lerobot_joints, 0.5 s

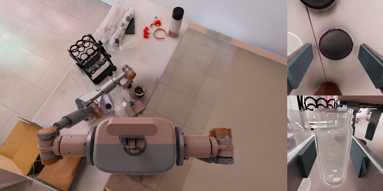R joints 98 -100 -133 -52 25 -26 -23, 395 101 55, 83 55 -5, 55 -83 0, 39. L joints -123 -105 138 -60 -15 93 -104, 513 94 33, -1 -1 -100, 83 -56 0, 61. Camera -43 -42 1355, 33 1 -94, 1 -100 -1
{"right_j1.pos": 97.9, "right_j2.pos": -99.7, "right_j3.pos": -132.8, "right_j4.pos": -51.8, "right_j5.pos": 24.6, "right_j6.pos": -25.6, "right_j7.pos": -23.4, "right_grip.pos": 50, "left_j1.pos": -123.0, "left_j2.pos": -105.1, "left_j3.pos": 137.8, "left_j4.pos": -59.9, "left_j5.pos": -15.4, "left_j6.pos": 92.7, "left_j7.pos": -104.2, "left_grip.pos": 78}

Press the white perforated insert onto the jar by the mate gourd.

{"right_j1.pos": 97.9, "right_j2.pos": -99.7, "right_j3.pos": -132.8, "right_j4.pos": -51.8, "right_j5.pos": 24.6, "right_j6.pos": -25.6, "right_j7.pos": -23.4, "right_grip.pos": 0, "left_j1.pos": -119.8, "left_j2.pos": -99.0, "left_j3.pos": 141.0, "left_j4.pos": -76.2, "left_j5.pos": -18.3, "left_j6.pos": 101.5, "left_j7.pos": -117.2, "left_grip.pos": 61}
